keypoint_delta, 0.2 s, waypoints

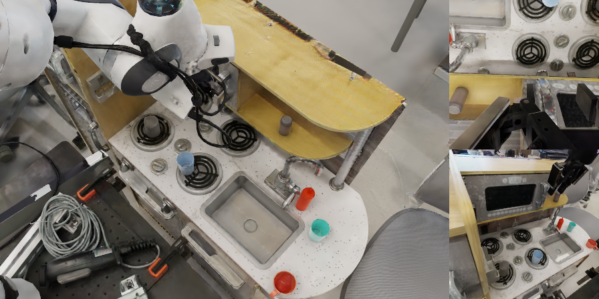R -44 775 565, 13 97 20, -77 -3 64, 50. Camera 1149, 0 88 48, 100 0 0

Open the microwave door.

R516498531499499487512503488
